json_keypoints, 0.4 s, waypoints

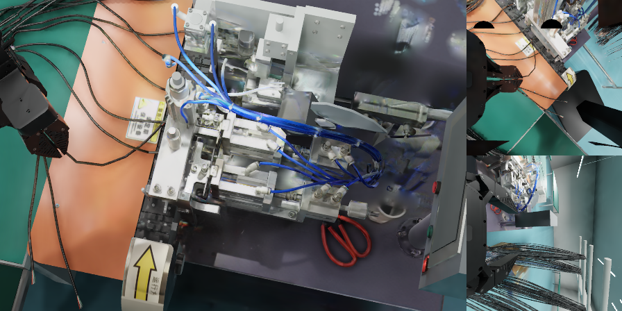R 271 -235 224, 96 13 -25, 13 -99 0, 108. L 334 415 58, -9 -30 -95, -89 45 -6, 3. Camera 164 41 1114, 25 13 -96, 46 -89 0
{"right": {"points": [155.7, -250.6, 253.6, 262.3, -171.8, 223.5, 279.4, -298.4, 223.9]}, "left": {"points": [345.4, 451.7, 171.8, 324.2, 420.6, 57.3, 344.8, 410.1, 58.7]}}

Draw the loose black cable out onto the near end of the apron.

{"left": {"points": [340.2, 457.5, 173.4, 313.3, 434.6, 58.3, 327.8, 421.0, 59.3]}}
